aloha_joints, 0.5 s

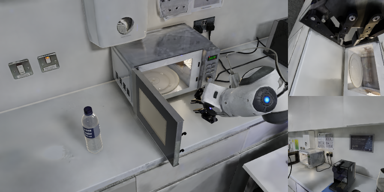R joints 47 -3 31 -124 -58 123 14, 261 535 204, 76 7 -65, 64 9 76, 28. Camera -357 1013 877, 71 -31 -63, -40 -92 -1
[0.828, -0.053, 0.539, -2.158, -1.007, 2.143, 0.247, 0.32]

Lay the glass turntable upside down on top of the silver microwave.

[0.758, 0.069, 0.492, -2.192, -1.317, 2.212, 0.471, 0.32]
